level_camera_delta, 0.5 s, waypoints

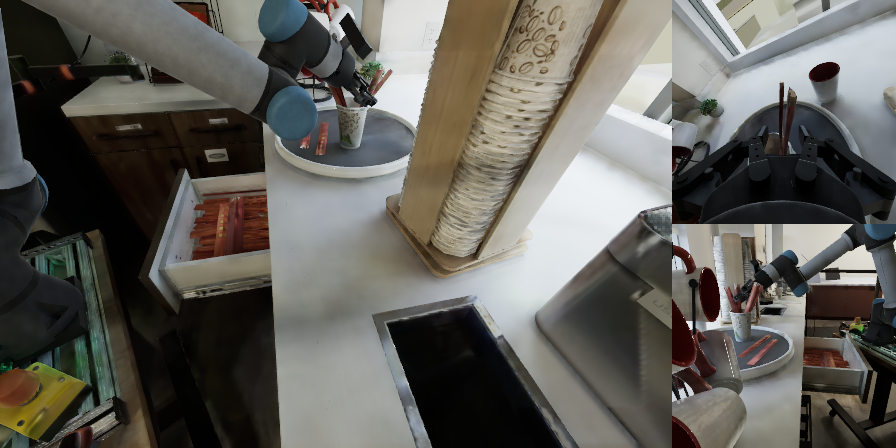R 83 221 718, 61 57 55, 37 41 -84, 47. Camera 403, 2 68 73, 100 -2 0

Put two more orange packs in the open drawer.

R509506510500500499501
